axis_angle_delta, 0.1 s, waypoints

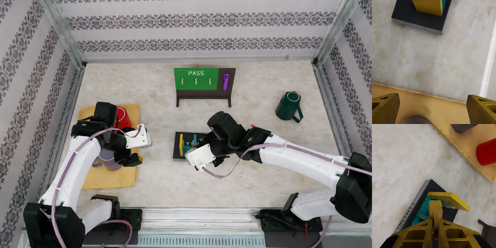R 187 10 161, 18 65 -74, 72 42 55, 4. L 200 211 152, 20 -45 -87, -97 -22 -10, 62. Camera -185 17 963, 51 3 -86, 1 -100 -3

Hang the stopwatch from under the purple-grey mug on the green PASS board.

right position: -1.5 2.2 2.2; rotation: 0.52 -0.63 0.58 22.6; gripper: 0.0
left position: -0.7 -4.2 1.5; rotation: -0.17 0.01 -0.99 18.8; gripper: 6.1
